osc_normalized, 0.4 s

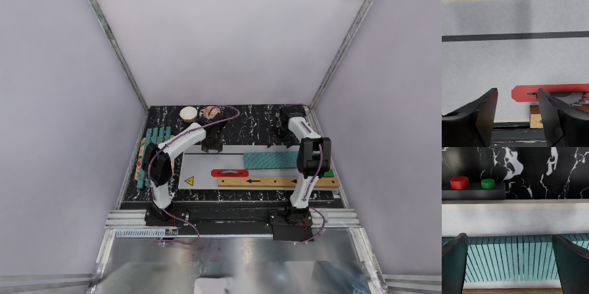R 378 -282 86, 24 0 -97, 2 -100 0, 99. L 301 80 150, 34 0 -94, 0 -100 0, 50. Camera -219 7 979, 54 3 -84, 3 -100 -2

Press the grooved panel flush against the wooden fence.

[-0.078, 0.002, -0.104, 0.003, 0.062, 0.008, -1.00, 0.000, 0.000, 0.000, 0.000, 0.000, 0.000, 0.00]
